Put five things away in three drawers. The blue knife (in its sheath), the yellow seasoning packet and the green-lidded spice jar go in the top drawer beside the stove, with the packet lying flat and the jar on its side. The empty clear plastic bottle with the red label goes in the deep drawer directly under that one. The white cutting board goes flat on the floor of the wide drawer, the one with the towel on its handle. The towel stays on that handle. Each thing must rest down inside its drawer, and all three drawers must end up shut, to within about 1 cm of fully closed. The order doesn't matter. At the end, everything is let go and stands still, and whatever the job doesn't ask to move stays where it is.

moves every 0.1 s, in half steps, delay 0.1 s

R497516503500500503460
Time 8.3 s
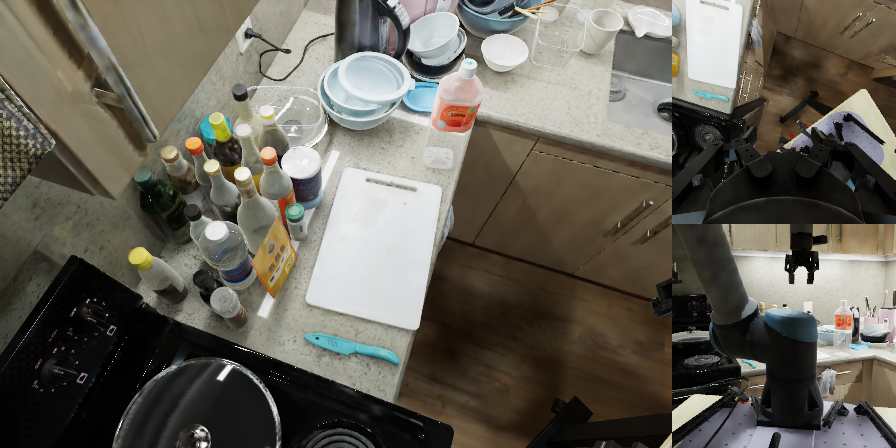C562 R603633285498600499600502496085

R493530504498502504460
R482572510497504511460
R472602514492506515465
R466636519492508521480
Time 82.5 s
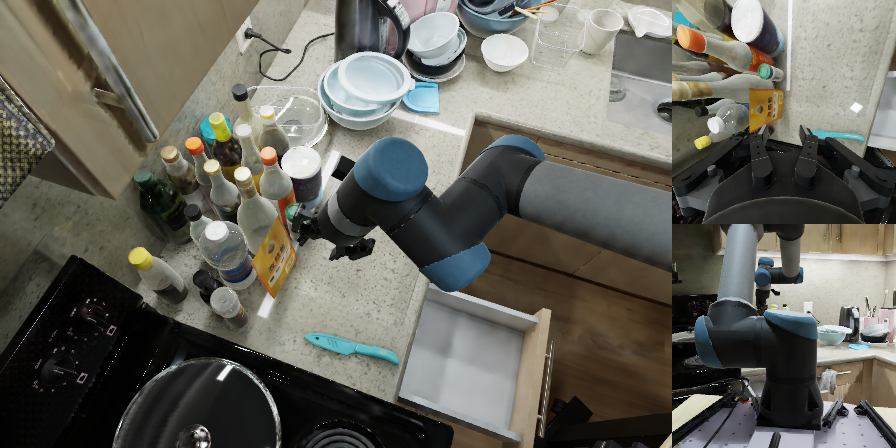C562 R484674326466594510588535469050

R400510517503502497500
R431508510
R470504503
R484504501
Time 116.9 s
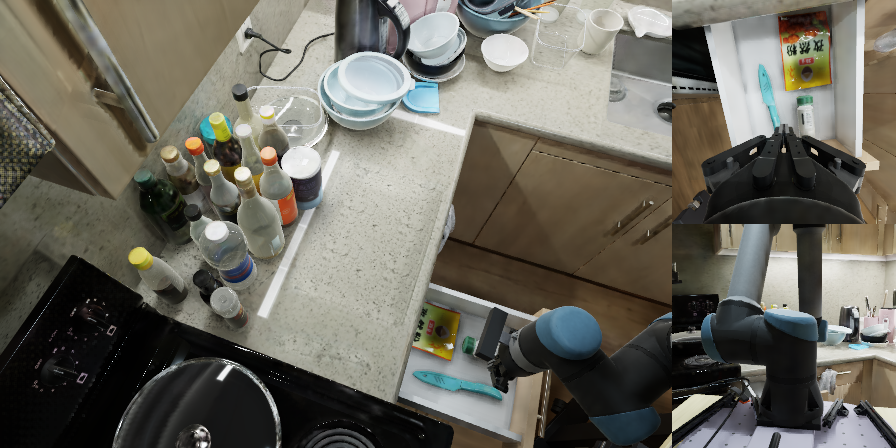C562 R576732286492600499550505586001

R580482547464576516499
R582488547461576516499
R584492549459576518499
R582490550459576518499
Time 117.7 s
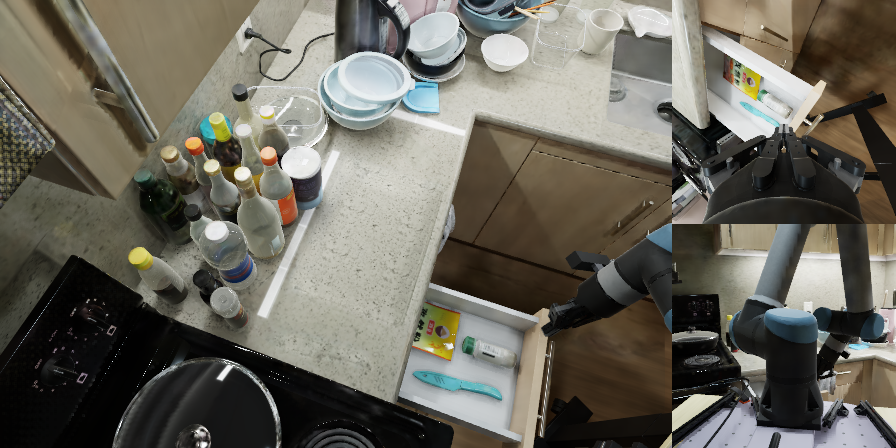C562 R605726303458587475590544500001

R565556528477538528499
R559584517485522535499
R544606504495504537499
R535606501498498534499
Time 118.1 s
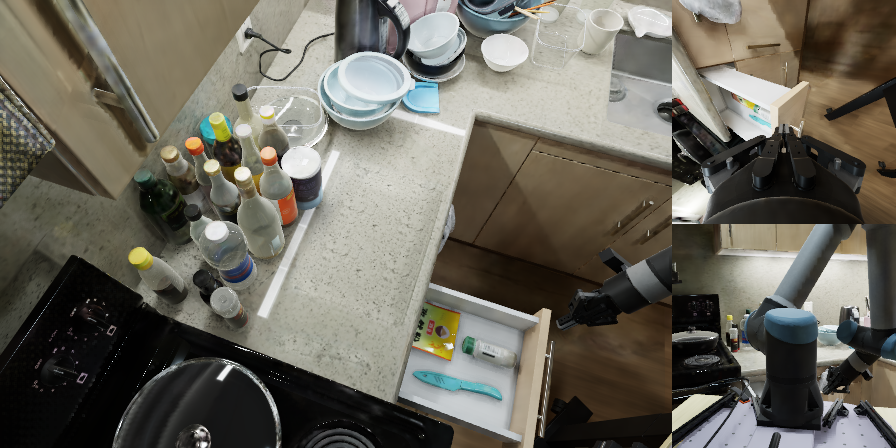C562 R617736308437574475578557474001

R513596502503494530499
R494588505504496526499
R481560509503498519499
R481542509502498511499
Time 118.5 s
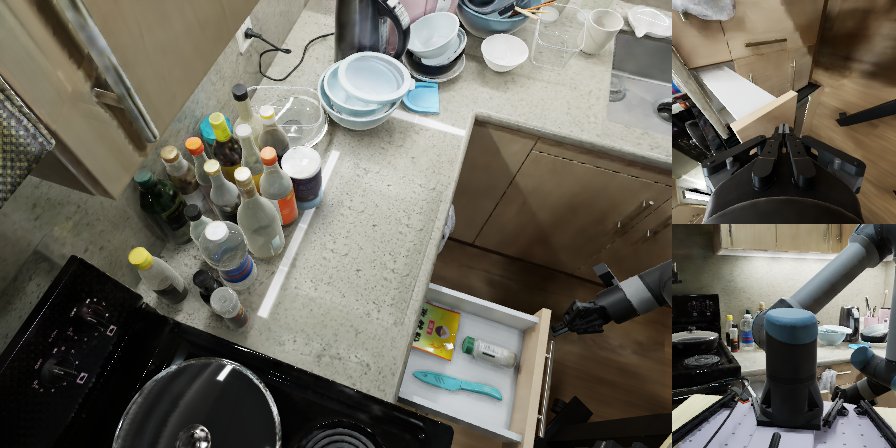C562 R619753308425562474567571476001

R482516510
R480508507
R475500509
R474502510501502499499
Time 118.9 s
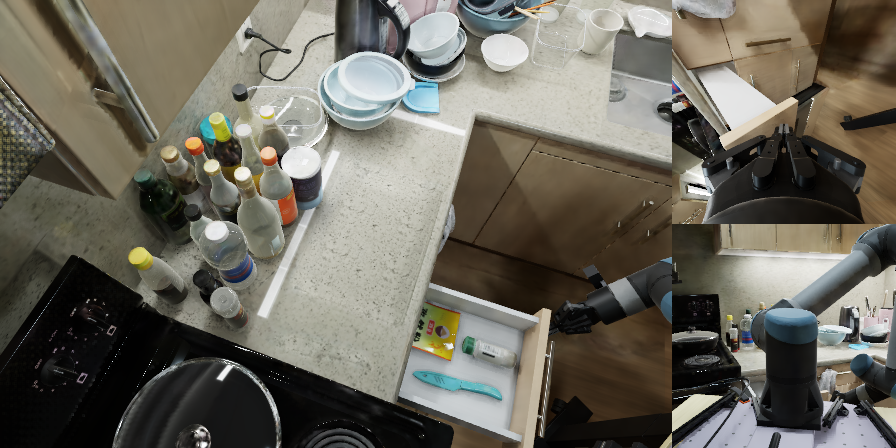C562 R615757309424559474564573477001

R454502520506506497499
R435502526509510498499
R402502534513514496499
R387502539514518495499
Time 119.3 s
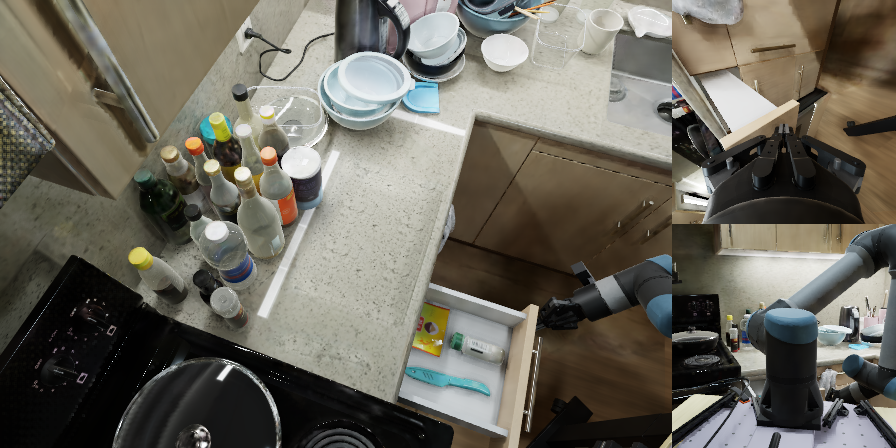C562 R607757313424561479565573477001

R373502541514518498499
R372502543515518502499
R372504543515516508499
R372504543516516509499
